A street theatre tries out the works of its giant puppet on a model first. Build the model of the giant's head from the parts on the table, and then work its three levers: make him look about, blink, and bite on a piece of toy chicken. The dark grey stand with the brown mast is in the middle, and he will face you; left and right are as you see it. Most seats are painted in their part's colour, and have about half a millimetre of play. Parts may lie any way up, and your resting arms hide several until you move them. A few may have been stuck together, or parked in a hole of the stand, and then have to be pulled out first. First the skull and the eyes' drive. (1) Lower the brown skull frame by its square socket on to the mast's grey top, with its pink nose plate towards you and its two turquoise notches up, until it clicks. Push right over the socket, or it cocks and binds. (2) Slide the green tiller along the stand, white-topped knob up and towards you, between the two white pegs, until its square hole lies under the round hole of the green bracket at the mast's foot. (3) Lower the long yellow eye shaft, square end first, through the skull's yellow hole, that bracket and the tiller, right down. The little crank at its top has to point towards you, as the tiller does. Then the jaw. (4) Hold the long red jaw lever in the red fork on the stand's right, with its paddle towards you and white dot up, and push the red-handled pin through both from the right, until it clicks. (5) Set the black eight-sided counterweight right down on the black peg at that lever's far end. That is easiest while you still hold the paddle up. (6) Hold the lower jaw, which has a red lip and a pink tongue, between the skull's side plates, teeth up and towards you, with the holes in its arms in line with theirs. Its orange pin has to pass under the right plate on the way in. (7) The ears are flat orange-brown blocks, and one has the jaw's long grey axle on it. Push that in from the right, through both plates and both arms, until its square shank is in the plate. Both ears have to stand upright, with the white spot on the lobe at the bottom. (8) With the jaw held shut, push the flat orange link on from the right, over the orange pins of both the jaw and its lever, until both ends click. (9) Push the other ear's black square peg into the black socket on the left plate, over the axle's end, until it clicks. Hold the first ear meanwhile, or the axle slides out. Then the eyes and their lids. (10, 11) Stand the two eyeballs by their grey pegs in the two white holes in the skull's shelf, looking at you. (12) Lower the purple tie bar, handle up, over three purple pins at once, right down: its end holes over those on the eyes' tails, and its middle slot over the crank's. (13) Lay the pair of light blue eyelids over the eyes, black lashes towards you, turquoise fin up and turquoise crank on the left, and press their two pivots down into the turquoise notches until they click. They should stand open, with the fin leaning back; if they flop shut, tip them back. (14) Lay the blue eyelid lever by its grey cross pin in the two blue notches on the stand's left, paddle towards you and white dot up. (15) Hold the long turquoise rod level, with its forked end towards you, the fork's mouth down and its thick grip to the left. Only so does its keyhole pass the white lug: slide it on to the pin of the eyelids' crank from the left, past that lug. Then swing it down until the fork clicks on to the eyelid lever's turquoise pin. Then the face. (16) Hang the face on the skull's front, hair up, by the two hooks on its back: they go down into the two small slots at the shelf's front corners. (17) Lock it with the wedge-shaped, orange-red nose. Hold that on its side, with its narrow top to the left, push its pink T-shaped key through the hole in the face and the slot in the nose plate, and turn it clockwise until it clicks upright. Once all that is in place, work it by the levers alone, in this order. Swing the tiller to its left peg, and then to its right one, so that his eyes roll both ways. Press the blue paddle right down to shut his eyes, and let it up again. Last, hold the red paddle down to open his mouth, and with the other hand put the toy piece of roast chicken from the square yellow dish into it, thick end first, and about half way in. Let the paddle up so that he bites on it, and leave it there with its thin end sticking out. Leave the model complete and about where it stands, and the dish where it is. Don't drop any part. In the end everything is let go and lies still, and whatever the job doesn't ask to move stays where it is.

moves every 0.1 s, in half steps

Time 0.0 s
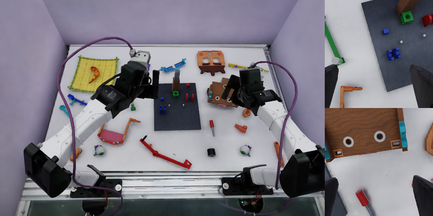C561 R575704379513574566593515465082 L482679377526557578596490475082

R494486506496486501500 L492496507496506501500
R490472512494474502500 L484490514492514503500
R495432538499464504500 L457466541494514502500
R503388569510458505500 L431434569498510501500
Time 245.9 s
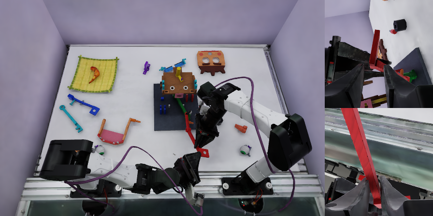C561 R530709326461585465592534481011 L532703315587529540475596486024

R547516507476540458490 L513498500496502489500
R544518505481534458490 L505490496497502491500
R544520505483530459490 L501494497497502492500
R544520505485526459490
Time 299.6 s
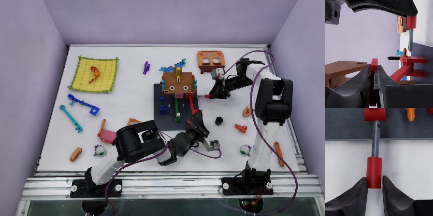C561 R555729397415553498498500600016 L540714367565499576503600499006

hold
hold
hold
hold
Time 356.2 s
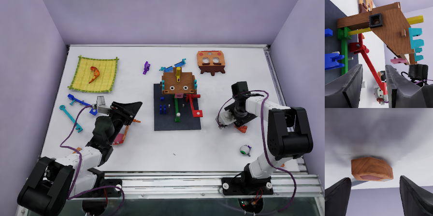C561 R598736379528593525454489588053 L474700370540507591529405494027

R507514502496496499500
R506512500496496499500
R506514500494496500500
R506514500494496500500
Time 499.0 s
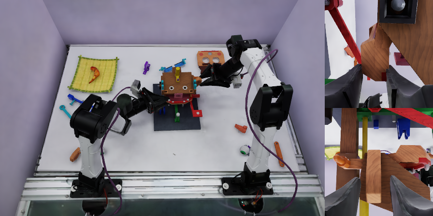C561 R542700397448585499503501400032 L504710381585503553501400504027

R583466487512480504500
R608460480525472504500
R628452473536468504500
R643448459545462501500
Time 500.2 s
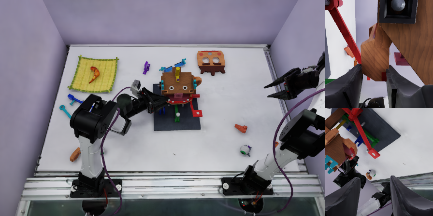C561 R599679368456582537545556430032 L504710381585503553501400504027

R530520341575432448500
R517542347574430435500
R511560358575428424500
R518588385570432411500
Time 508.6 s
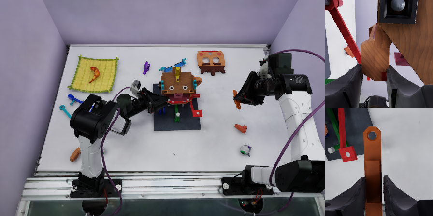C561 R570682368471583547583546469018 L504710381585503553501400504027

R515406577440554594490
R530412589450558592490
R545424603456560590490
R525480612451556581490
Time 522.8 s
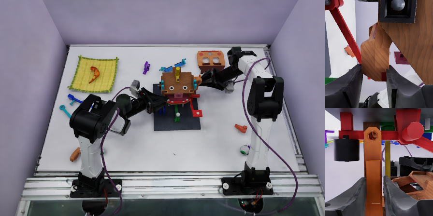C561 R541718408429570499502501400018 L503710381585503553501400504027

R522506496
R522506496
R521506499
R522506501
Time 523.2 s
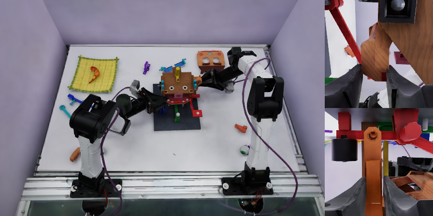C561 R541718407429570498503501400018 L503710381585503553501400504027

R522506501
R522506501
R520506501
R516510503
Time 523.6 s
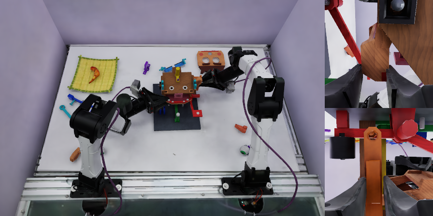C561 R542717406429571497505501400018 L504710381585503553501400504027

R512512504 L496500499
R510512503 L496500499
R510508505 L496500499
R508502506
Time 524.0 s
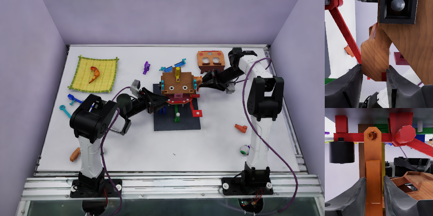C561 R543719406429570496505500400018 L504710381585503553501400504027

R506500504 L496500499
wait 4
R497500503
R495500504
R493500505
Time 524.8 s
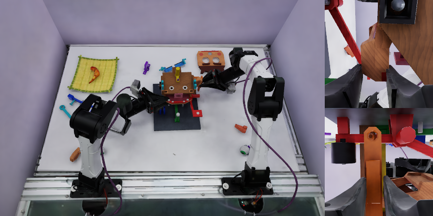C561 R543719407430571497505500400018 L504710381585503553501400504027

R491500505
R491500505
R491500505
R493500505
R493502505
R495502504
R495502504
R495502504
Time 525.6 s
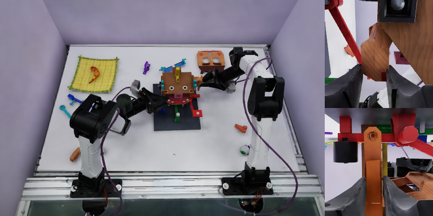C561 R543719407430571497504501400018 L503710381585503553501400504027

R494502502
R496502501
R496500499
hold
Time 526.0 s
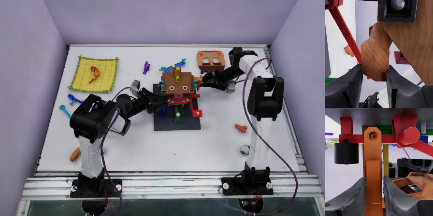C561 R543719407430571497504500400018 L503710381585503553501400504027

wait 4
R498498501
R494498500
R492500501
R489500500
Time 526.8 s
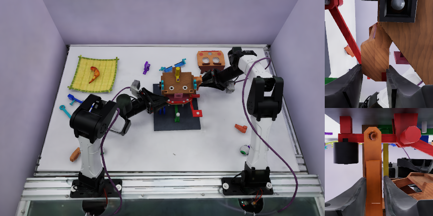C561 R542719407430571497504500400018 L503710381585503553501400504027

R489500500
R489500500
R491500499
R490500497
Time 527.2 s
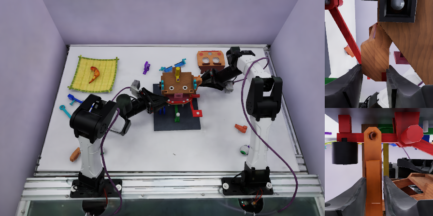C561 R540719407430571497504500400018 L503710381585503553501400504027

R492500496
R496500495
R496498495
R498498494
R498498494
R498498494
R498498494
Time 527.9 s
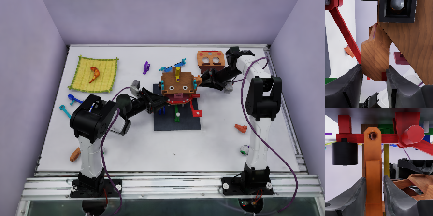C561 R540719408430571497504500400018 L503710381585503553501400504027

R498498494
R498498494
R499496496
R500500500
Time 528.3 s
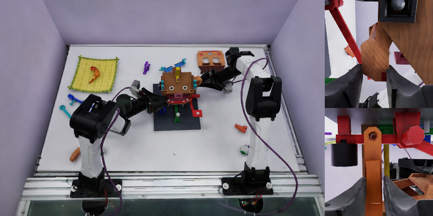C561 R540719407429570497504500400018 L503710381585503553501400504027

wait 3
R497498499
R493498498
R491496499
R489496498 L500500500498498501490
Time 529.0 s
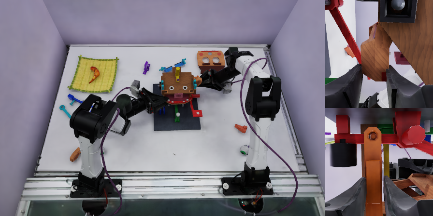C561 R538719407429570497504499400018 L503710381585503553501400504027

R493496498
R497496499
R499496498
R499496498
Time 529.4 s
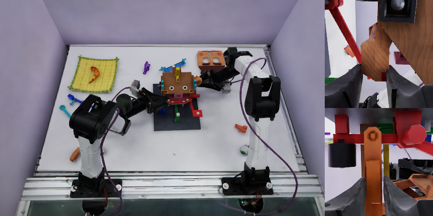C561 R538719407429570497504499400018 L503710381585503553501400504027

R499496498
hold
hold
hold
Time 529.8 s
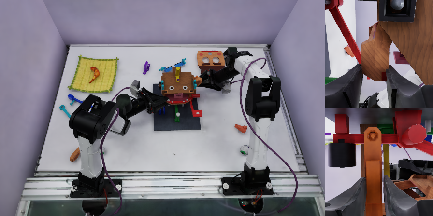C561 R538719407430571497504500400018 L503710381585503553501400504027

hold
R496498499
R492498501
R487498500
R481496500503502501490
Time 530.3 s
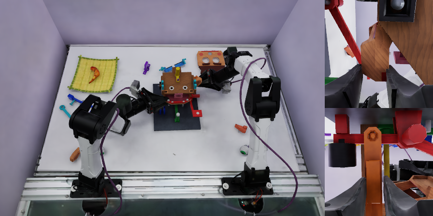C561 R537719407430572497503500400018 L503710381584503553501400504027

R483496500
R485498499
R485498499
R487498498
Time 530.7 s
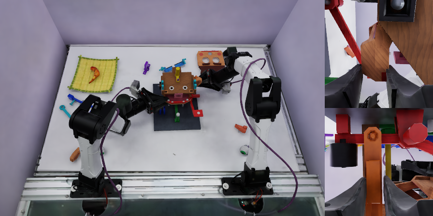C561 R537719407430572499501500400018 L503710381584503554501400504027

R487498498
R487498498
R487498498
R489498498
R489498498
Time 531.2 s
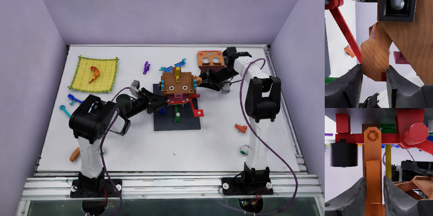C561 R536719407430572499502500400018 L503710381584503553501400504027

R490498497
hold
R500500500500500500490 L500500500
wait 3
R495498498499498503490
R487496494498496505490
R482494492496494508490
R476490492497494510490
R473490490497494510490
R469488492500492511490
R469488492498492511490
R469488492498492511490
R475490494499494509490
R481494494498496507490
R482494496498496507490
R487498498498496505490
R493500498499498503490
R494500500
R494500500
R494500500
R494500500
R494500500
R494500500
R494500500
R494500500
R494500500
R499500498498498501490
R504500499500500500490
R506500498
R506502500
R508502499
R508502499
R511502500
R511502500
R511502500
R511502500
R511502500
R511502500
R500500500
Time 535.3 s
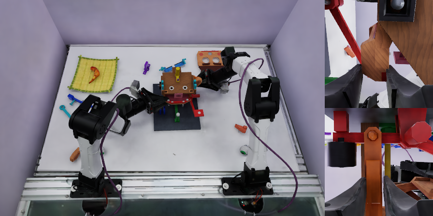C561 R535719407430572499503501400018 L503710380584503554501400504027

hold
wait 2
R500500500500500500518 L500500500500500500518
R500500500500500500518 L500500500500500500518
R500500500500500500517 L500500500500500500517
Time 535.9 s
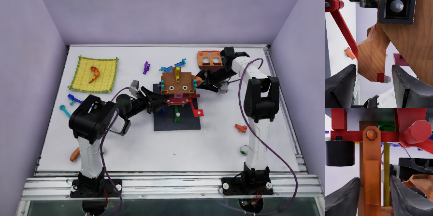C561 R534719407430571498504502400033 L503710381583503555501400504043

R505502502 L502500495
R513504506 L502500493
R513504506 L504500492
R510504505 L504500492
R508504504 L502500495
R508504504 L502500495
R508504504 L502500495
R508504504 L501500497
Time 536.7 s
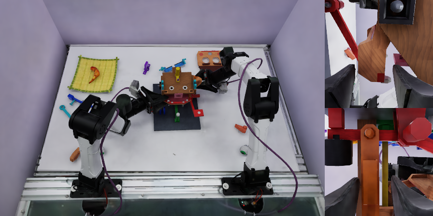C561 R533719407429571498505502400034 L503710381584503555501400504044

R506504504
R503504503
hold
hold
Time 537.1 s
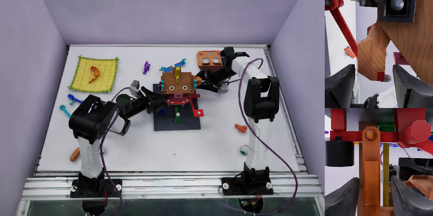C561 R534719407430572498504502400034 L503710381584503554501400504044

hold
hold
hold
R521494493496498499500 L494498494502502499500
R541490485494496500500 L488496485
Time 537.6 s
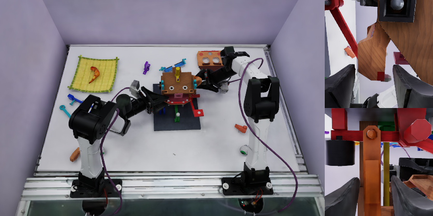C561 R535718407430572498504501400034 L503710380584504554501400505044

R569484484490500495500 L472500474
R586484484487504492500 L459502468501502502500
R592456484486512486500 L445506477500498506500
R590426485489518481500 L440512486500494513500
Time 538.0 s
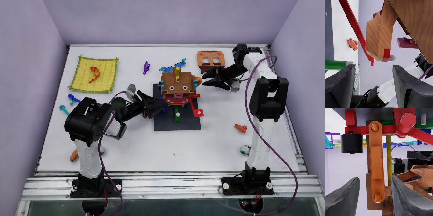C561 R546715408432574499499498400034 L499711376585506553502400507044

R585396476496524476500 L443508501505492520500
R580368469505530473500 L449512512508492527500
R550362425508532474500 L447520517505492538500
R519370387508532476500 L442532517504492545500
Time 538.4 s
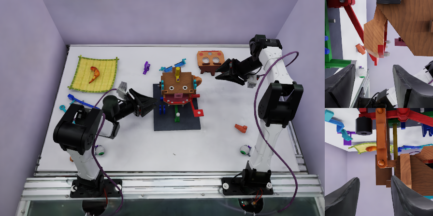C561 R559698404443582510483500401034 L489709377581511558512401502044

R489422357500528481500 L423524511503490556500
R479468359496524484500 L407514506507490561500
R477506396496518489500 L390496489509490567500
R483524428497514492500 L380484473510492571500
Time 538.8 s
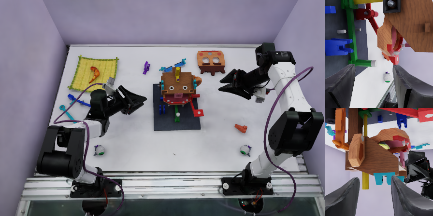C561 R557688383450585514473500404034 L478706378573523564533405498044

R493522469500510494500 L382490438505496575491
R497518491501506497500 L385498412500500577491
R496510501 L394510387501506578493
R496510501 L397514373504512582500
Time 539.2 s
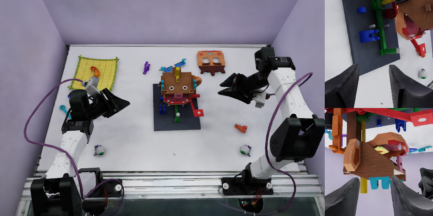C561 R557690379452586516469500405034 L459697367558538572565425488035

R495512498 L391538380503516586500
R494512496 L382558391503520590500
R494510496 L374586409495528587500
R497502497 L372602421487538583500
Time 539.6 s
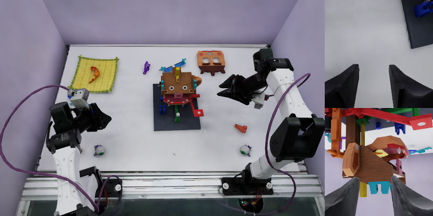C561 R557692379452587515469499405034 L439703353539554574589458484035

R499496498 L380600420488548574500
R500496500 L390588418492558567500
L401568414500558553500
L407556412505554543500
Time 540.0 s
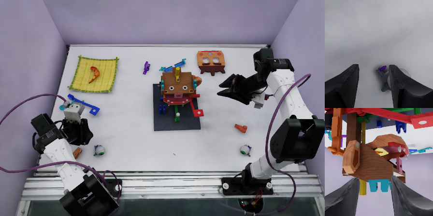C561 R556691379452586516469501405034 L419717342528571565595485474035

L426540418512552534500
L446528428518550526500
L470512445523542517500
L484498461526534512500
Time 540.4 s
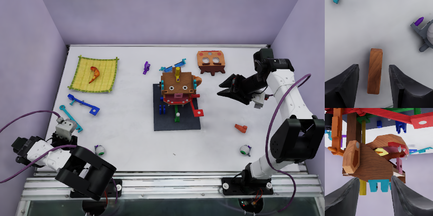C561 R556691379452586516469501405034 L408725331527574562593497463035

L503488484521526505500
L512484498516520498500
L519482506511514494500
L517482507509508488500
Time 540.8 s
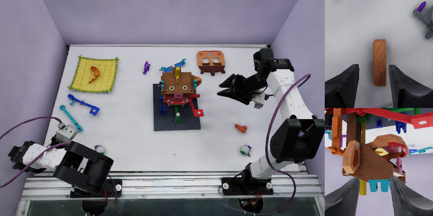C561 R556691379452586516469501405034 L406725328527572564588507454035

L517482507506504487500
L517484507505502485500
L515486505504500488500
L513490502502500489500
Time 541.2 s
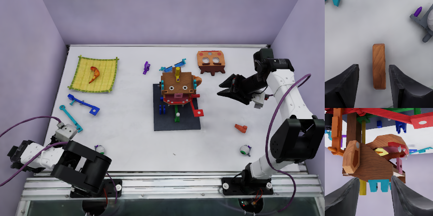C561 R556691379452586516469501405034 L407723329531569565588506452035

L510494499501500491500
L506498498
hold
hold
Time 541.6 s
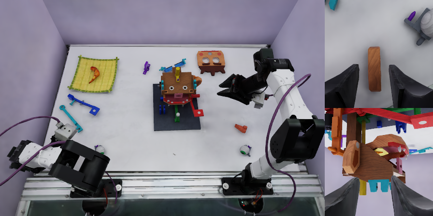C561 R556691379452586516469501405034 L408723329533568566588503452035

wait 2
L493516505499498504500
L486530509500496506500
L490542512500496506500
L500550511
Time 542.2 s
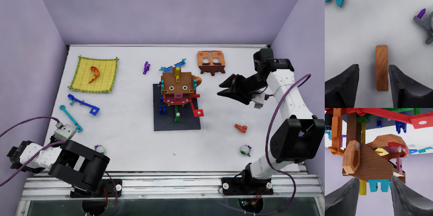C561 R556691379452586516469501405034 L406724330530568566588506454035

L509544507
L507538508
L506534506
L509536507
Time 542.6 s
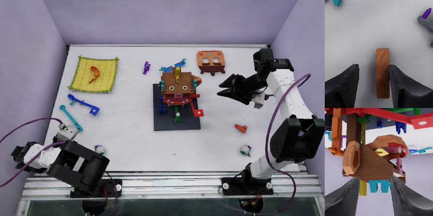C561 R556691379452586516469501405034 L406729331529569567588507454035

L512530504
L512530504496498495500
L516528503496500495500
L518532504497500492500
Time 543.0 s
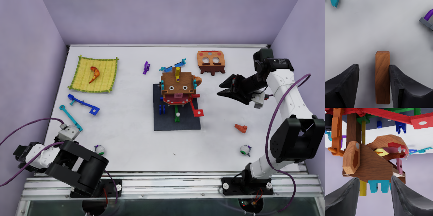C561 R556691379452586516469501405034 L406731332529569566588507454035

L520530501497500492500
L515526501497498492500
L513518500
L513516500
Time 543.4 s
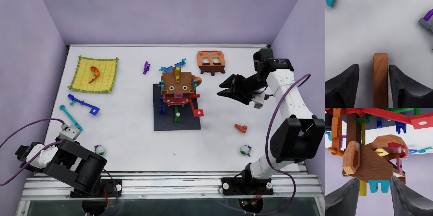C561 R556691379452586516469501405034 L407732332530569566589506454035

L513516500
L515516499
L513512500
L506508500
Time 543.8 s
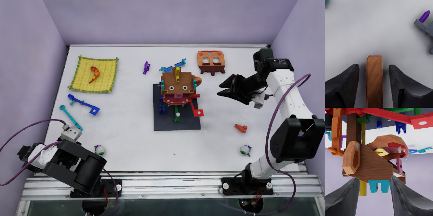C561 R556691379452586516469501405034 L408734332531569566589503454035

hold
hold
hold
hold
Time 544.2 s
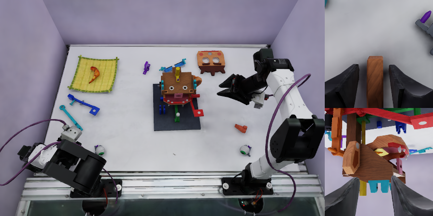C561 R556691379452586516469501405034 L408734332531569566589503454035

hold
L502500499500502500465
L502500499500502500465
L502500499500502500477
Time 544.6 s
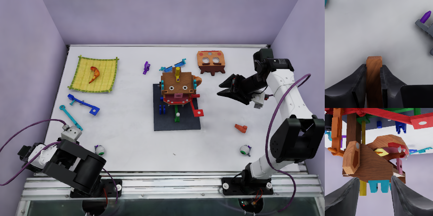C561 R556691379452586516469501405034 L408734332531569566589503454016

L502498499500502500485
L502498499500502500485
L502498499500500500485
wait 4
L506478498497494492490
L509456497493488486490
L512442510487476471490
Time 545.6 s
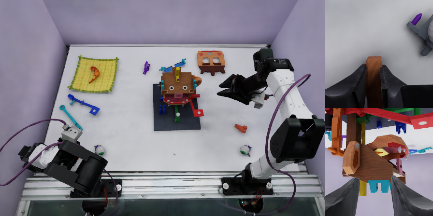C561 R556691379452586516469501405034 L410732331533568565590499456016

L508432527482464462490
L526438548471454442490
L543444561463446426490
L562442571453442415490
